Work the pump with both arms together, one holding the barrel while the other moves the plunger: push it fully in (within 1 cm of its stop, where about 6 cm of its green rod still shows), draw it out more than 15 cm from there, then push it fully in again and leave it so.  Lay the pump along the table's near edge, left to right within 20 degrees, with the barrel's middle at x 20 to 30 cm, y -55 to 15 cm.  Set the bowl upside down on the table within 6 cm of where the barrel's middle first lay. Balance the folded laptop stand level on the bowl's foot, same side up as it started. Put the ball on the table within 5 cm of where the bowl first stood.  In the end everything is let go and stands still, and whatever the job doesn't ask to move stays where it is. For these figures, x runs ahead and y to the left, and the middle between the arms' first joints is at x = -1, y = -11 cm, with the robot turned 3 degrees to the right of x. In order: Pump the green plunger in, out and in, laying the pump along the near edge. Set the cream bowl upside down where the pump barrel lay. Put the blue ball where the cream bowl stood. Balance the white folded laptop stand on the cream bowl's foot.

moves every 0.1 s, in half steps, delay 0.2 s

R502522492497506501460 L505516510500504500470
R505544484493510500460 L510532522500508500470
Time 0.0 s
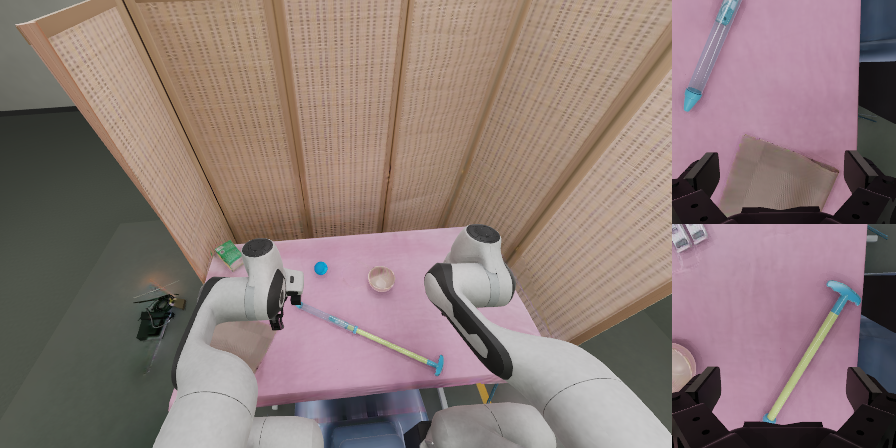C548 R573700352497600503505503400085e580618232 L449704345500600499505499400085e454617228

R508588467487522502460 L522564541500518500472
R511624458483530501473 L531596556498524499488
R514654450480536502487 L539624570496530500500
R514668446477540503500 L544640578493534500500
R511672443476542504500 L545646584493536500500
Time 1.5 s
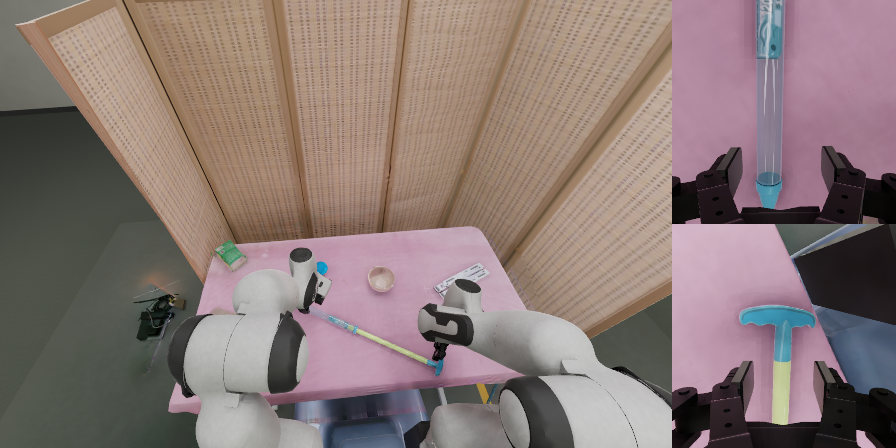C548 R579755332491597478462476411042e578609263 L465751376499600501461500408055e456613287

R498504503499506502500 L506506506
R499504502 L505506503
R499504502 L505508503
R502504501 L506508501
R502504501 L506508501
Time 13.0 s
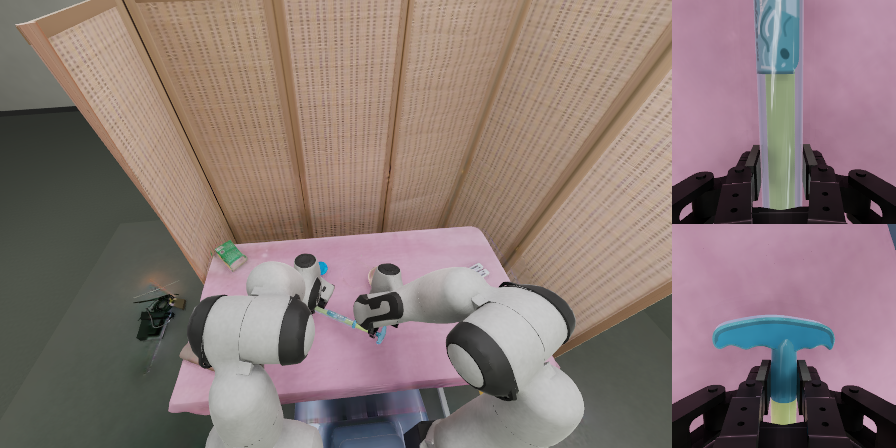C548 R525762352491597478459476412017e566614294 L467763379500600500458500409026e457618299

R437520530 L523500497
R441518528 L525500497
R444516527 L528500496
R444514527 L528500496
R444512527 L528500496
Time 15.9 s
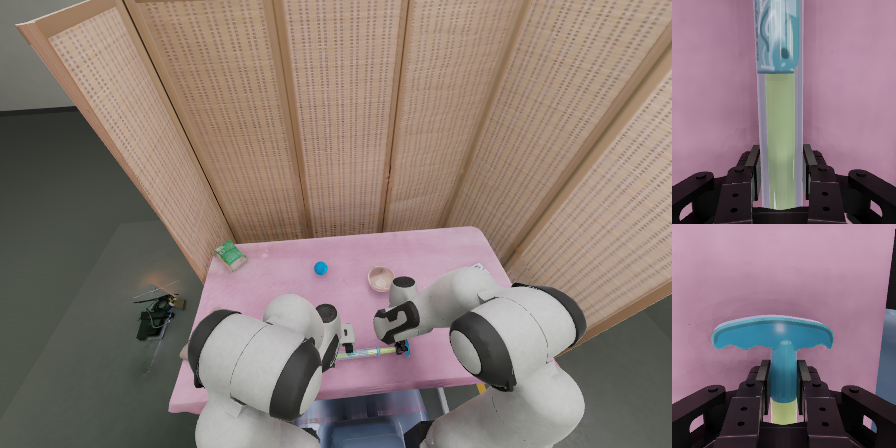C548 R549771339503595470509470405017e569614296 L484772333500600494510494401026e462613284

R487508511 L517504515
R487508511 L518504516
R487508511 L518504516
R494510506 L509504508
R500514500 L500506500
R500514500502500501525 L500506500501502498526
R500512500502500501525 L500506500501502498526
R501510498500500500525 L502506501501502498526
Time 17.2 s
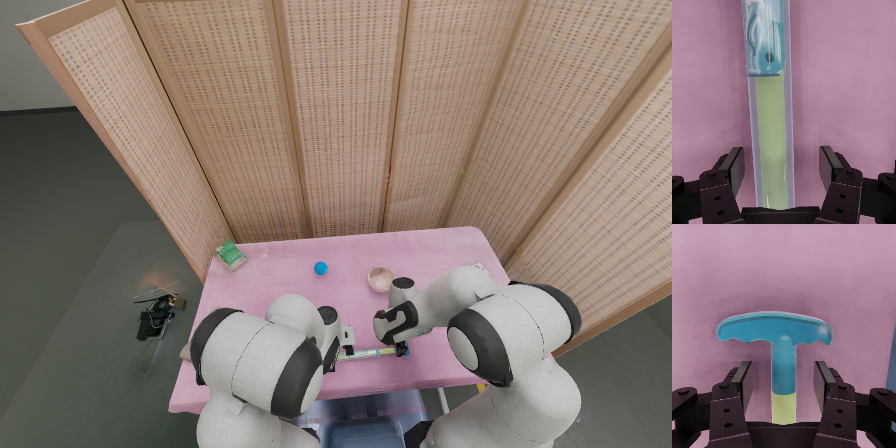C548 R548772340503596472510472405042e569615297 L485773332500600494509494401052e463613285

R503504495 L495504504
R502502497 L496504502
L498502503
hold
R501478498 L501476503
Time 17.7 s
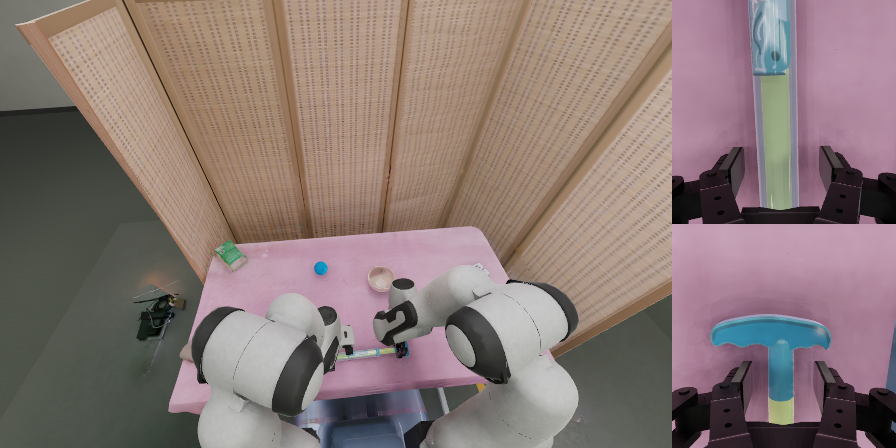C548 R548774339503596471510471405042e569615298 L484773333501600495510495401052e463613286

R501456498 L501452503
R503420514502502508490 L498414527500502500533
R504386528501504517490 L494380548500500500533
R507384570504510540491 L486384597503500499531
R509396606509516559500 L479404632504500500518
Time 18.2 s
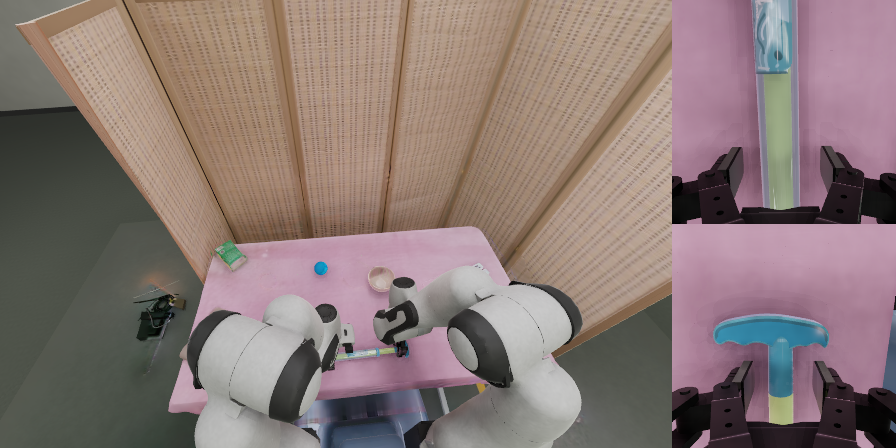C548 R548771340502596471510471405036e570615296 L484770334500600494510494401060e462612283

R512426631510518572500 L470440655504500500505
R515454642509520578500 L464472663
R509474648509518582500 L466492669
R502488655509518582500 L471506672495502504500
R498496662508516584500 L475510677495502504500
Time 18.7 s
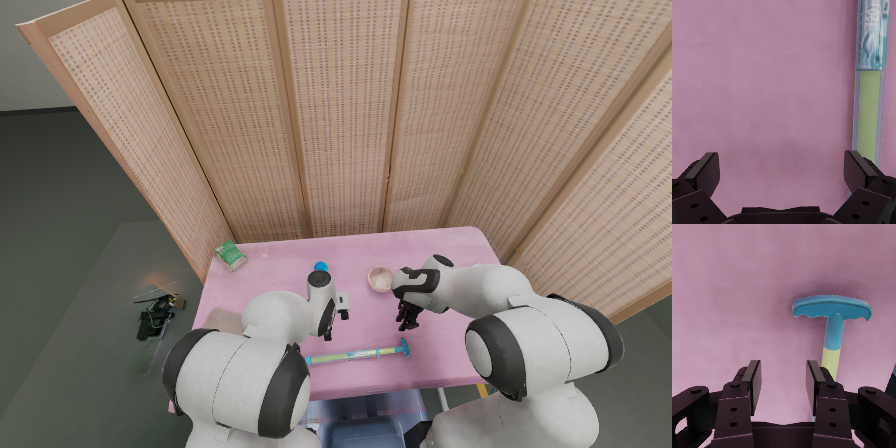C548 R551755360465591479509481402032e576613292 L481754359502600499510499401085e458611279

R495496667509516585500 L477508678
R492494664511516582500 L478502679498502503500
R492490656512514577500 L476498679
R491486630513512564500 L476494679
R488480609512510554500 L476492679
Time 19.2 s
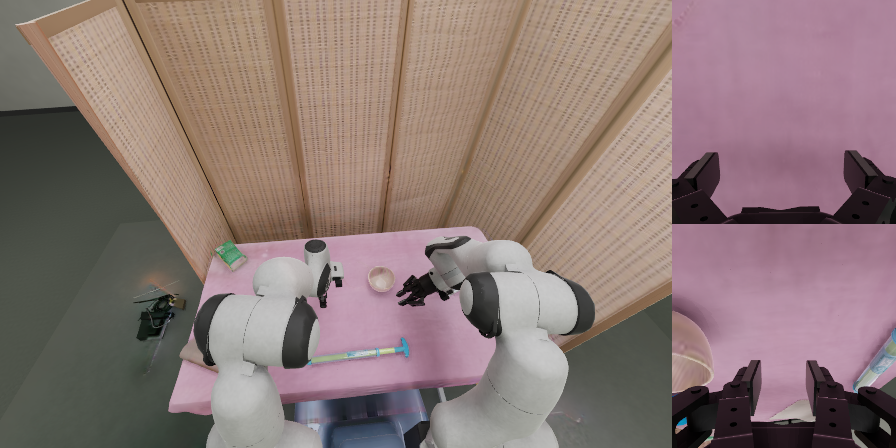C548 R554755385424565490503489401032e584623313 L476755390501600500510500401085e460619300

R481474577510506537500 L479490674499502502500
R478468552509502527500 L481490666
R478462536510502518500 L485490636
R478460529510502515500 L488488609
R481460524508502514500 L494488569
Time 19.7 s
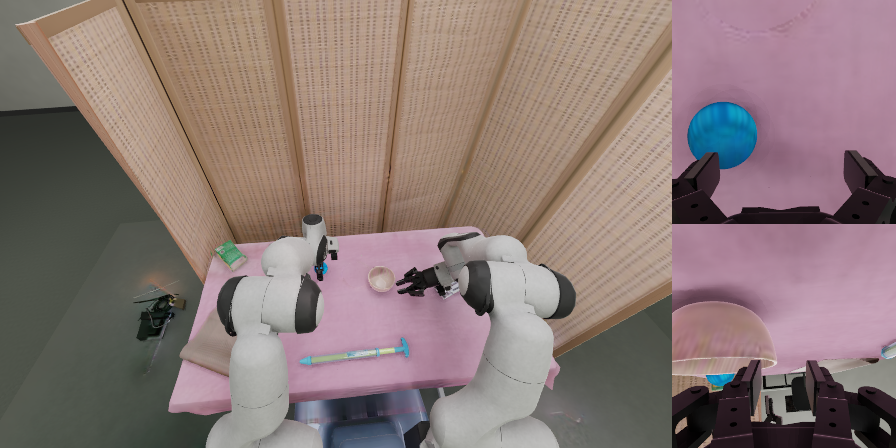C548 R556757398412548495501491400032e591635326 L472755420501600501510501401085e460631318

R484462523508502514500 L497484540
R490468517507502511500 L500480519
R495478511505502508500 L499476509
R500488504 L500474504
R500496500 L500476504
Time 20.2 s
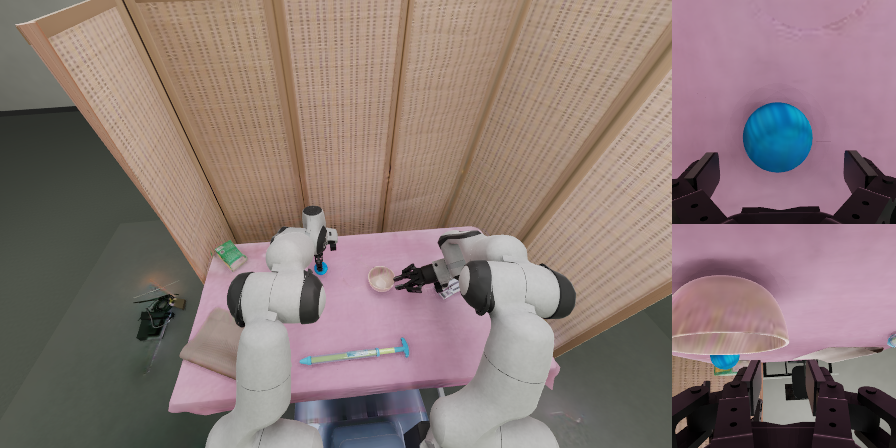C548 R553753401410543497501494400032e591635327 L471757430501600500510500401085e460639325

R499498497 L500478504
R498500496 L502484501
R498500496 L501490498
L503496495
L501498494
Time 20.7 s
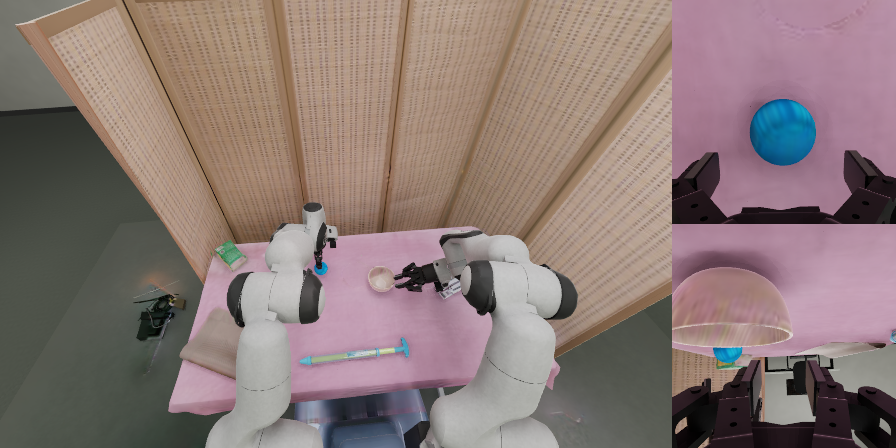C548 R553752401409542497501495400032e592635326 L470754432500600500509500400085e460639325

L501498494
L500498496
L500498496
L500498496
L499498495
L499500495
L499500495
L500500496
hold
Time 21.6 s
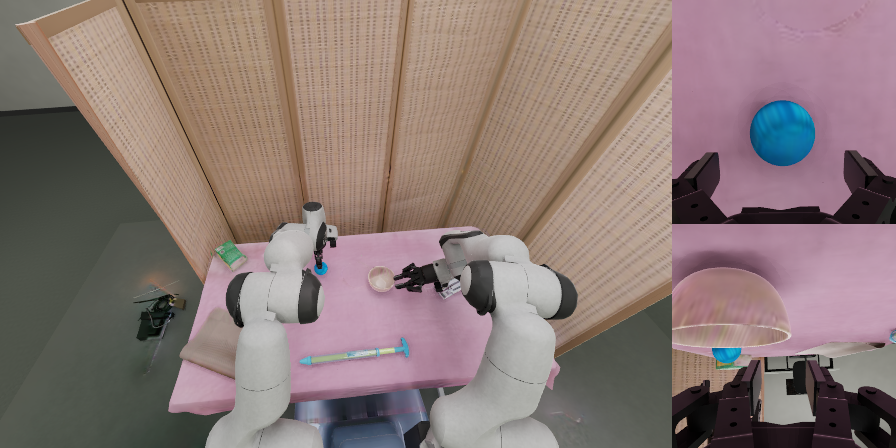C548 R553753401409542497501495400032e592635326 L471754431500600499509499400085e459639325

hold
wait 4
R484512500 L501518505
R469524497 L503536507
R449536495 L504566512
R434548493 L507594519
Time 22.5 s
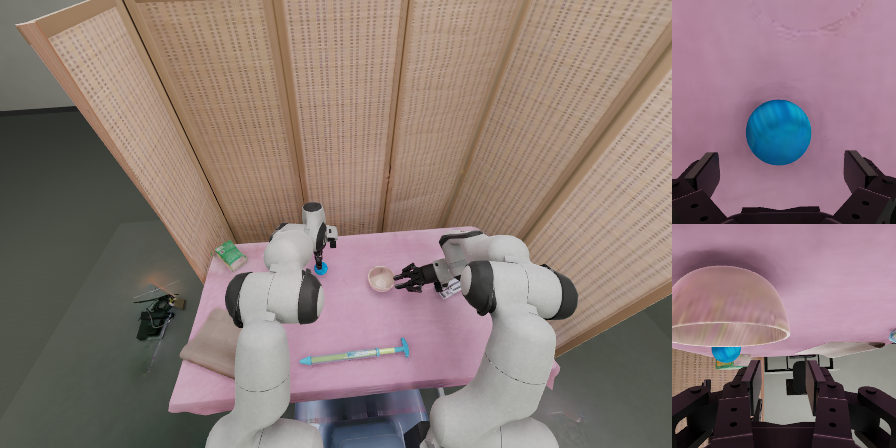C548 R552753400409542497501495400032e591635326 L470754430500600499509499400085e459639325

R436554494 L508604521
R444556496 L506602520
R461554502 L505580522
R477550507 L503558525
R489538510 L504534528
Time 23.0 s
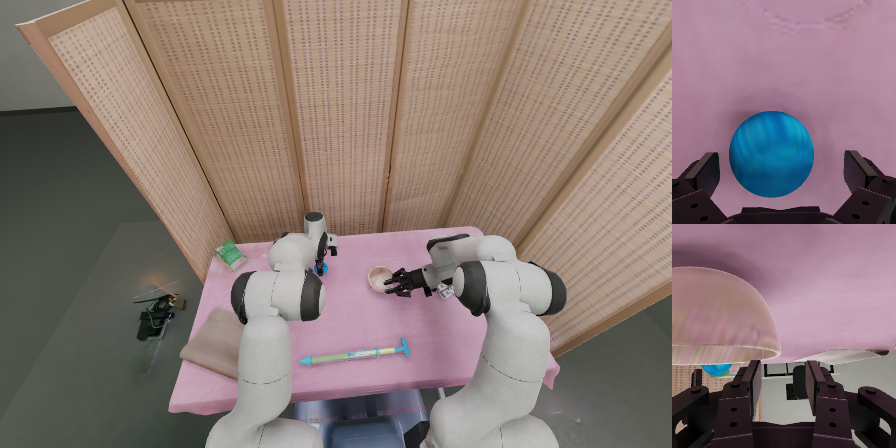C548 R542759398410543497501494400032e588636328 L471768429500600498510498400085e460644329

R494526513 L504518528
R495516516 L503508523
R497510517 L502506515
R498508515502500504468 L502506515503500502460
R497508512501500503468 L502506515503500502460
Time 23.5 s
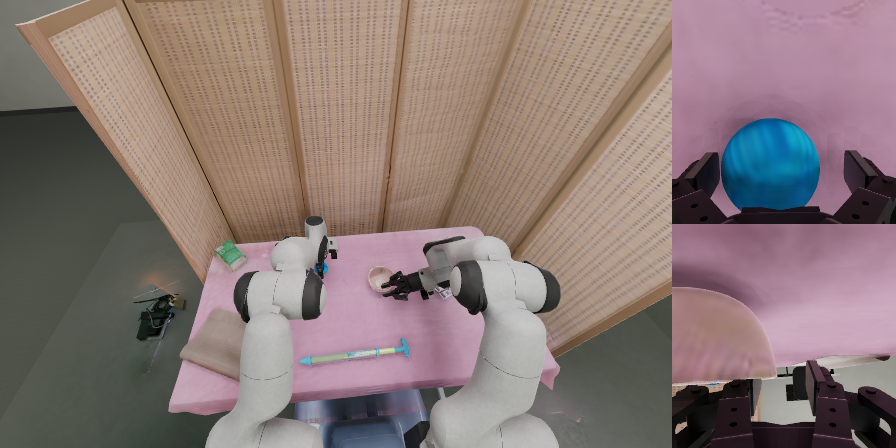C548 R540762397410543497501494400032e587638330 L471772430501600498510498400085e460646330

R499506509501500503470 L503508514502500501460
R499506506501500503484 L503508514502500501460
R501508503499500502491 L503508514502500501460
R500510500499500502492 L503508514502500501460
R500510500499500502492 L503508511502500501460
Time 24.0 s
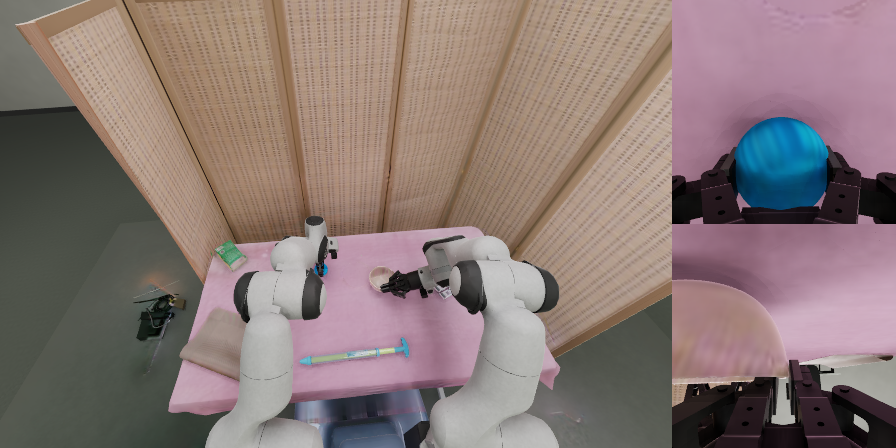C548 R540762399410543497501495400008e587639330 L471772430500600499510499400051e460646331

R500510500 L503508511502500501460
R500510500 L499508509
R500510500 L499506506
R500510500 L495504504
R500510500 L496504500
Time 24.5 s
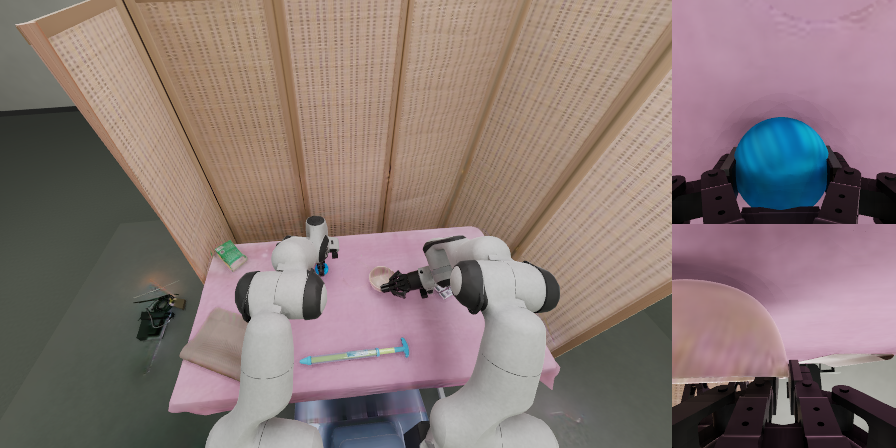C548 R540762399409542498500495400008e588639330 L472772431500600500510500400051e460647331

R500488500 L496482500
R500468500 L497460498
R500450500 L497444498
R501432498 L498428492
R500436496 L499436486
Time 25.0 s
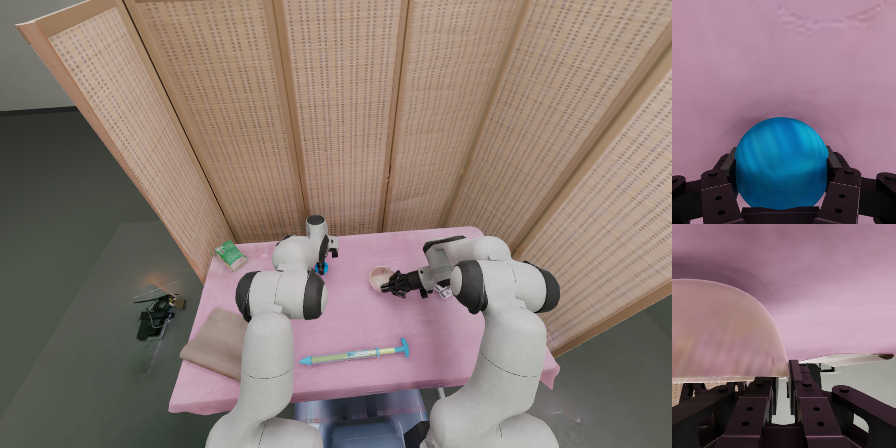C548 R540762399409542498500496400008e588638330 L471771433500600501510501400051e461647331

R499446490 L499448483
R499458486 L498464480
R500466481 L499476478
R501472482 L499480478
R502480485 L499480478
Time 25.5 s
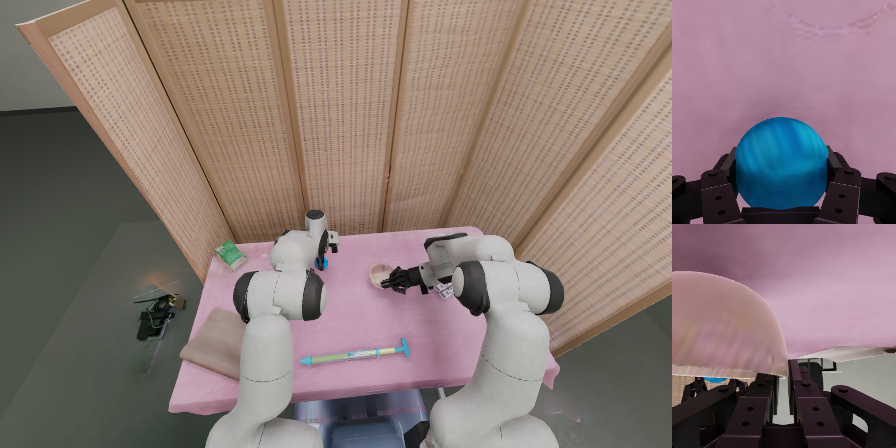C548 R540756401409542499500496400007e588636328 L471765434500600502510502400051e460645330

R503490490 L500480481
R503498495 L499482483
R503504499 L499488486
R502506501 L500496488
R501506503 L501502494
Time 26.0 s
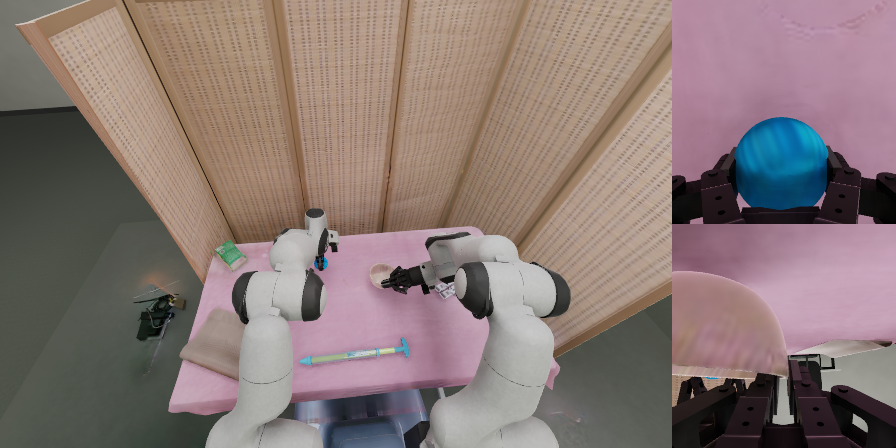C548 R540753399409542498500495400007e587633325 L471763432500600500510500400051e460643329

R500506504 L501504498
R500504504 L501504503
R500504504 L501504505
R500504504 L500502507
R500504504 L500502507
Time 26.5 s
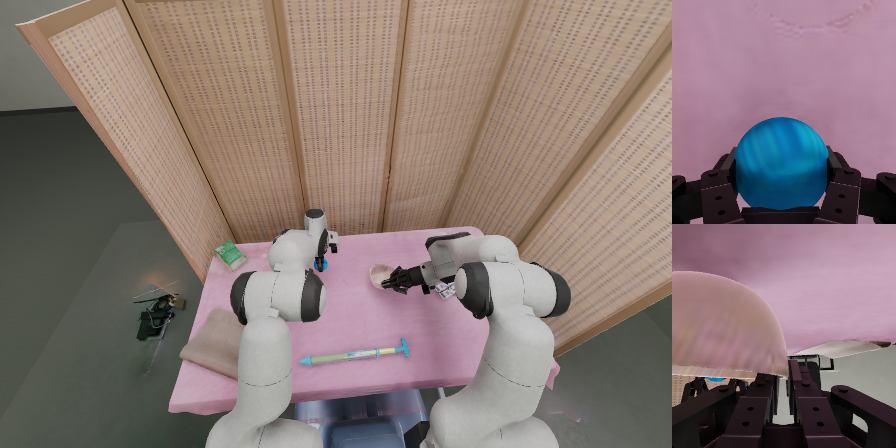C548 R540753398409542497501495400007e587633325 L471762431500600499510499400051e460642327

R500504504 L500502507
R500504504 L500502507
R500504504 L501502505
R500504504 L501502505
R500502504 L501502505
L501504503
L501504503
L501504503
L501504503
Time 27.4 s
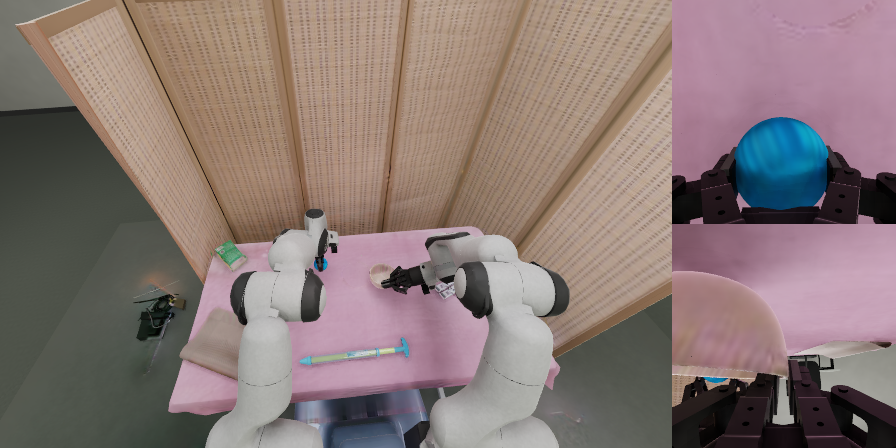C548 R540753399409542497501495400007e587634326 L471762431500600500510500400051e460642328

L501504503
R487486499487506499493 L502494524
R473472498472512500493 L503484546
R449446499448522501493 L502478562
R429424501430528500493 L501476568
R415406505418536500493 L499484551
R409398508411540500493 L497494531
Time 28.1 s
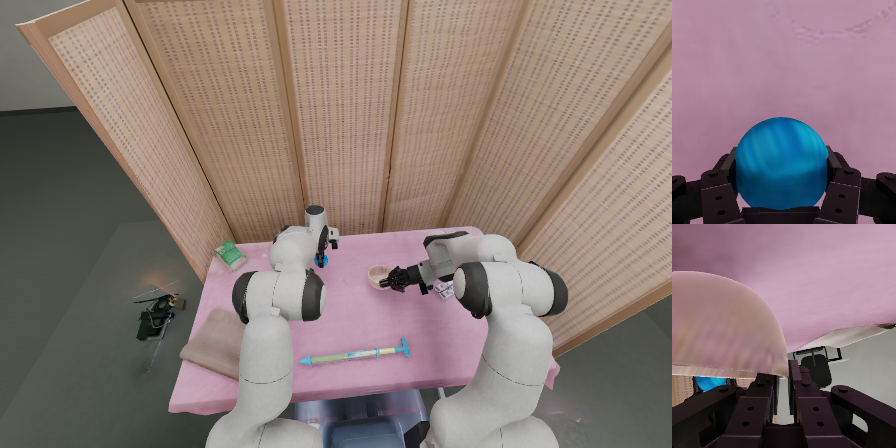C548 R538752399409541496496482402007e587634326 L472760435500600501510501400051e460644329

R407404511407544500493 L496502514
R407416511404546500493 L495502504
R402444511403546502493 L496498500
R399468509401544501493 L496496500
R395492507401544498493 L497494501
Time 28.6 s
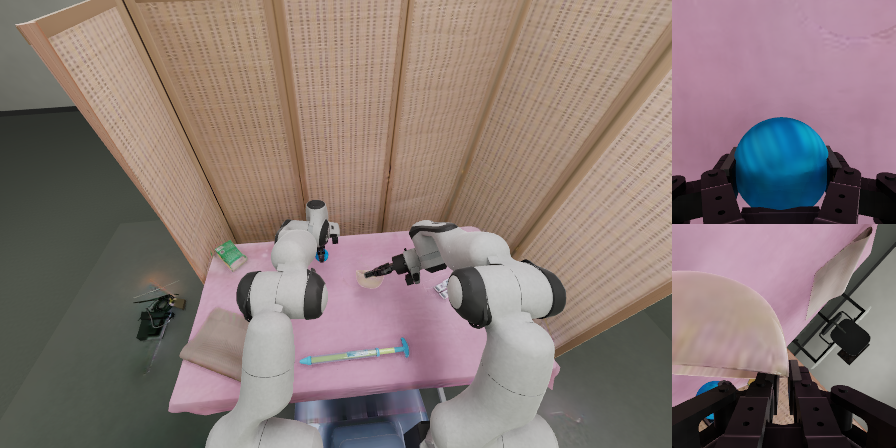C548 R521737401408539492477430433007e581628321 L472759441500600501510501400051e461648332

R394510509401542498493 L497498501
R392526509401542498493
R392538509401542498493
R395550504399542497493
R397558501399542497493
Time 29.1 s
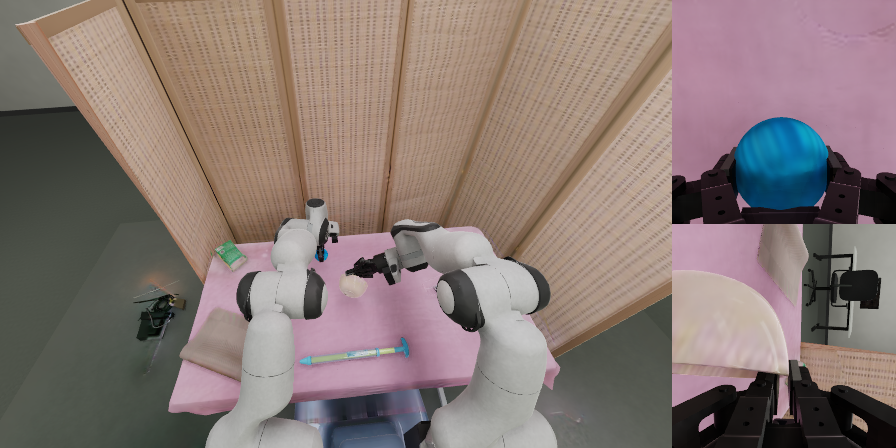C548 R500734400407534489465406504007e574629322 L472758441499600500510500401051e460649332

R397570492397542496493
R399580486397540496493
R400590477397538496493
R401596470397538496493
R417596475416532496493
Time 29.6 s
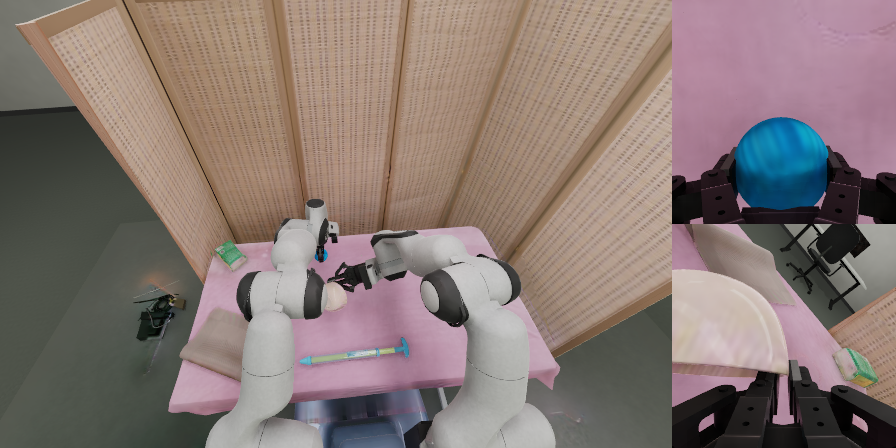C548 R481745396405529488470434569007e567637329 L471759441499600500510500401051e460649332

R434594481437526497493
R462576498462520498493
R480560509479516499493
R492534516491512499493
R494516517497510498493
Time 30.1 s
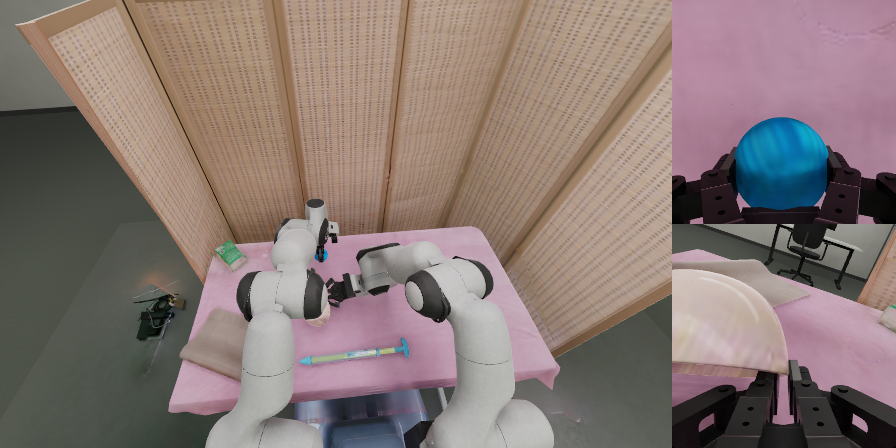C548 R469761388404526487479473594007e562648336 L471759441499600500510500400051e460649332

R495504516498510499493
R497502512499510497493
R497504510499510497493
R497504510499508497493
R497504505498506499493
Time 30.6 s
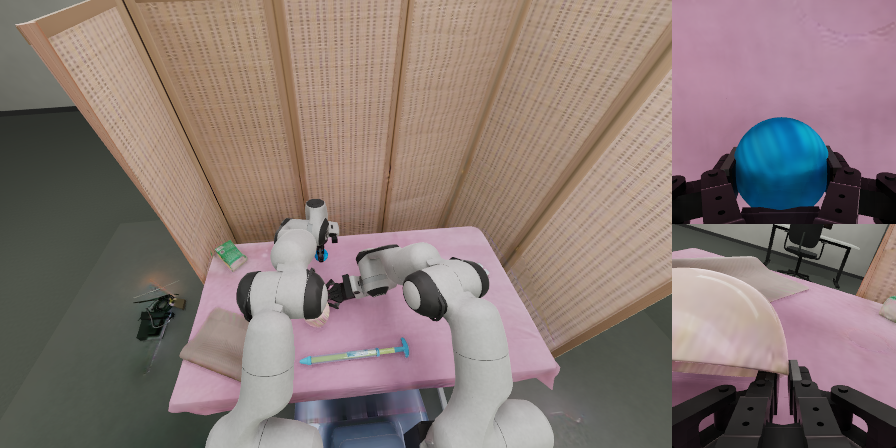C548 R468764390404525488481475595007e561651337 L471759441500600500510500400051e460649332

R497502501
hold
R498502496
R500502496
R500502496
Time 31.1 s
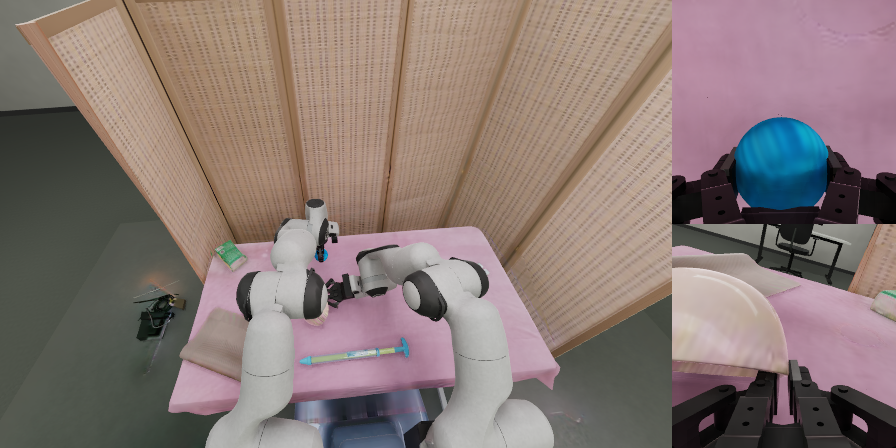C548 R468764391404526491484475596007e561651337 L471759441500600500510500400051e460649332

R502502497
R502502497
R502502497
R502502497
R502502497
R502502497
R502502497
R502502497501500498515
R502502497501500498515
R502502497501500498515
R500498500502500501506
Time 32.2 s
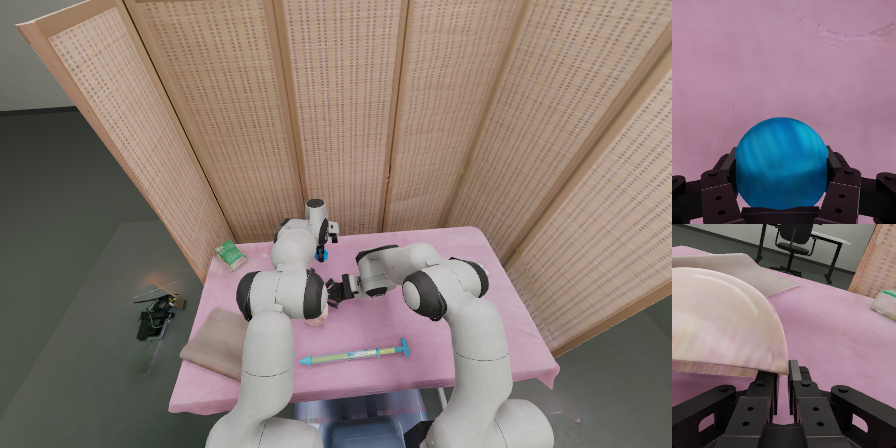C548 R468764391404526491484476596007e561651337 L472759441500600500510500400051e460649332

R497492505
R498492508
R498492508
R498492508
R499492506
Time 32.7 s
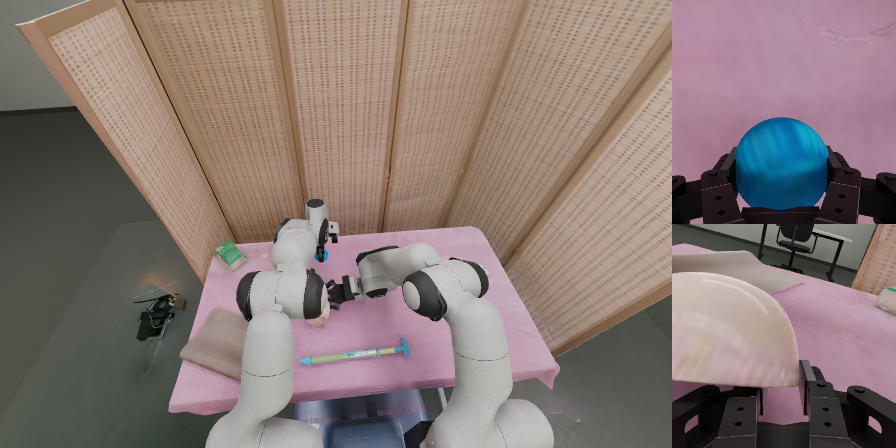C548 R468766390404526490484476596022e561651337 L472759441500600500510500400051e460649332

R497492505
R499494502
R517508503501500487500
R536522503503500472500
R555530503505498456500
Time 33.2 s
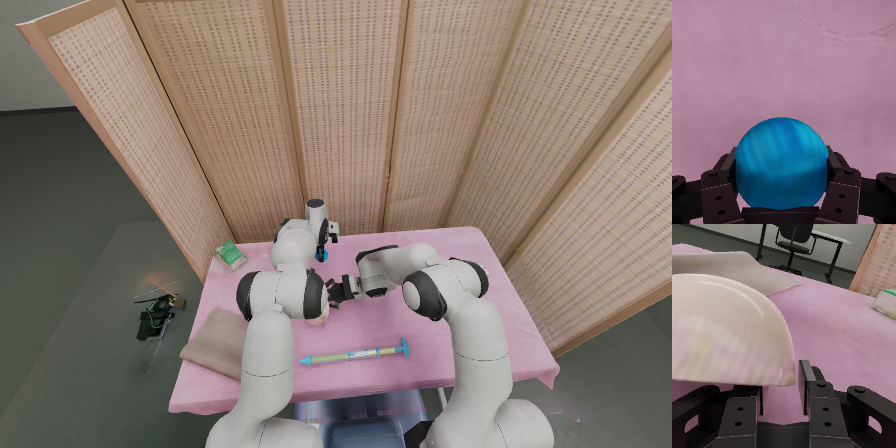C548 R468765391404526491484475596022e561650337 L472759441500600500510500400051e460649332

R568532496506496448500
R572526490507492446500
R573520488509492447500
R576512487510490452500
R580508488510488457500
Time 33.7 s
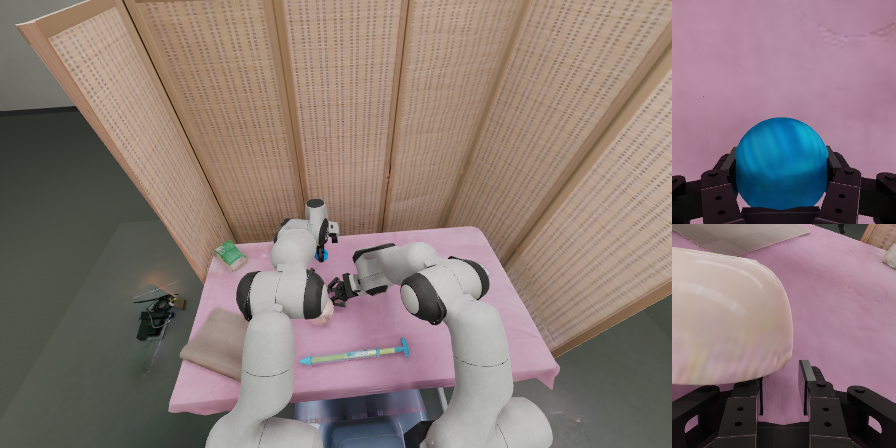C548 R476771394413548494479473594022e559646334 L472759441500600500510500400051e460649332

R586492489517482461500
R590476491523476462500
R600448493537458462540
R608424495550440460540
R635428500555426468540
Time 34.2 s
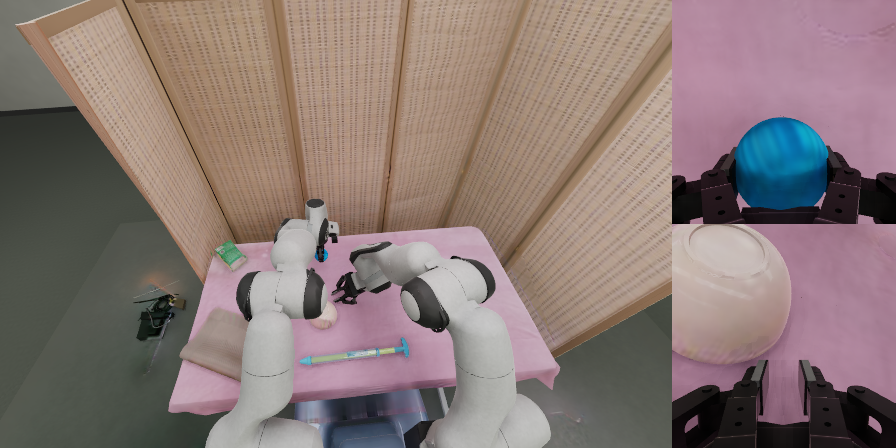C548 R488771395425566494466470589022e557639328 L472759441500600500510500400051e460649332

R658442505553420474540
R679462506547416480539 L520500491
R688478506541414483527 L541500483
R689484509540414484516 L578500468
R683484510540414484500 L610500454
